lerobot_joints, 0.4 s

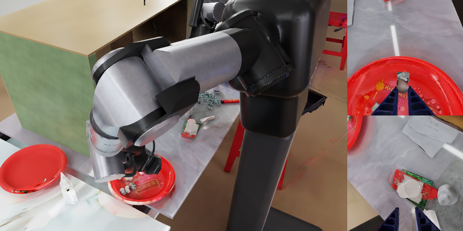R joints 90 -147 -80 -127 -98 30 -59, 256 -61 138, -1 56 -83, 52 -70 -48, 20. L joints -51 95 -95 -107 -20 -36 50, 215 253 75, -1 -71 -70, -98 15 -14, 13. Camera -149 772 747, 39 -68 -62, -87 -50 0
{"right_j1.pos": 90.1, "right_j2.pos": -147.1, "right_j3.pos": -79.6, "right_j4.pos": -126.7, "right_j5.pos": -97.6, "right_j6.pos": 30.2, "right_j7.pos": -59.2, "right_grip.pos": 19, "left_j1.pos": -50.7, "left_j2.pos": 95.3, "left_j3.pos": -94.9, "left_j4.pos": -106.5, "left_j5.pos": -19.8, "left_j6.pos": -35.9, "left_j7.pos": 50.0, "left_grip.pos": 12}

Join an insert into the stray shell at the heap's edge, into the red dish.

{"right_j1.pos": 89.6, "right_j2.pos": -145.5, "right_j3.pos": -78.5, "right_j4.pos": -128.1, "right_j5.pos": -94.9, "right_j6.pos": 29.4, "right_j7.pos": -52.2, "right_grip.pos": 19, "left_j1.pos": -52.4, "left_j2.pos": 91.8, "left_j3.pos": -96.5, "left_j4.pos": -99.2, "left_j5.pos": -22.6, "left_j6.pos": -40.9, "left_j7.pos": 45.9, "left_grip.pos": 0}
